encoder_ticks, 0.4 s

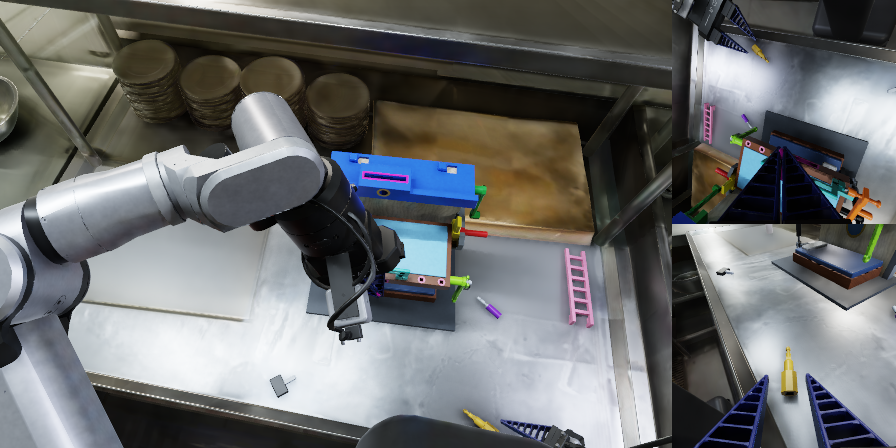R joints 38 -77 0 -130 40 -27 -11, 234 -187 37, 43 79 -44, 88 -48 0, 39. L joints -114 69 -79 -97 -47 -75 20, 347 43 254, -12 -44 -89, -25 88 -40, 4. Camera 95 54 851, 50 10 -86, 19 -98 0
2483,1166,2048,566,2508,1745,1924,39,748,2833,1152,944,1511,1196,2281,4

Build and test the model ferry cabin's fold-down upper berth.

2455,1173,2083,578,2518,1753,1923,40,748,2833,1152,944,1511,1196,2281,0
